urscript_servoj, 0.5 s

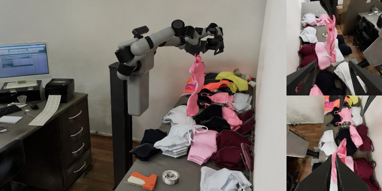R joints -68 73 -23 -121 55 43 -83, 408 -95 507, -9 72 -69, 100 7 -6, 8. L joints -59 59 -23 -110 52 29 -87, 453 65 490, -24 -83 -50, -96 27 0, 70. Torso joints 699. Base. Camera 752 -1671 849, -36 87 -34, 92 38 0
servoj([-1.1814, 1.2752, -0.4042, -2.1203, 0.9652, 0.7564, -1.4559]) # right
rq_move(231) # right
servoj([-1.0301, 1.0284, -0.3934, -1.9270, 0.9059, 0.5087, -1.5245]) # left
rq_move(56) # left
set_torso([0.699])
set_base([0.000, 0.000, 0.0000])

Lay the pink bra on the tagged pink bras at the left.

rq_move(255) # right
servoj([-1.0115, 0.9800, -0.4755, -2.0549, 0.9155, 0.5445, -1.3252]) # left
rq_move(57) # left
set_base([0.000, 0.000, -0.0004])
